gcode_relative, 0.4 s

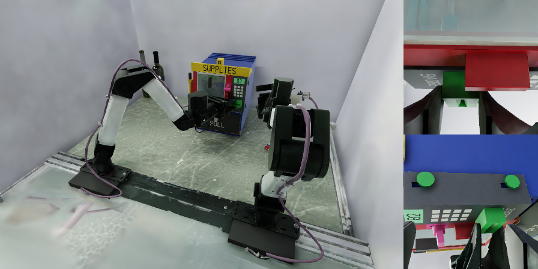R 364 -203 254, 95 24 -18, -12 -22 -97, 70. L 396 -89 191, 95 -33 1, -1 0 100, 26. Camera -447 -266 627, 77 29 -58, 35 -94 0

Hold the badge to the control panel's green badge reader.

T2 G91 G1 X-0.7 Y1.4 Z-11.4 A0.0 B0.0 C0.0 S0.3
